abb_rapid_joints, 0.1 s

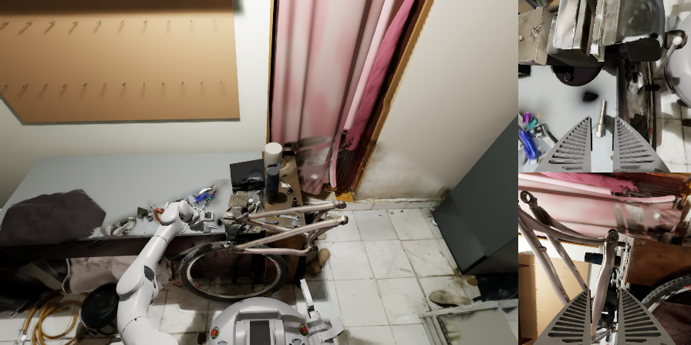R joints -129 4 5 -118 76 -10 34, 347 -192 855, 99 16 -2, 1 -15 -99, 42. L joints 14 42 60 -64 11 12 -61, 694 240 795, 33 -22 -92, -94 1 -34, 34. Camera -53 17 2009, 67 -3 -74, -5 -100 0
T_ROB_R: MoveAbsJ [-129.5,3.6,5.0,-117.7,76.4,-9.9,33.8], vmax, fine, tool0;
T_ROB_R: g_MoveTo 42.2;
T_ROB_L: MoveAbsJ [14.1,41.7,60.0,-64.5,11.4,11.7,-61.4], vmax, fine, tool0;
T_ROB_L: g_MoveTo 33.9;

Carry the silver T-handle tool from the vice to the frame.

T_ROB_R: MoveAbsJ [-129.2,3.6,4.9,-117.4,77.2,-10.3,33.9], vmax, fine, tool0;
T_ROB_R: g_MoveTo 41.6;
T_ROB_L: MoveAbsJ [13.6,40.3,60.8,-62.3,12.0,10.6,-60.9], vmax, fine, tool0;
T_ROB_L: g_MoveTo 34.0;
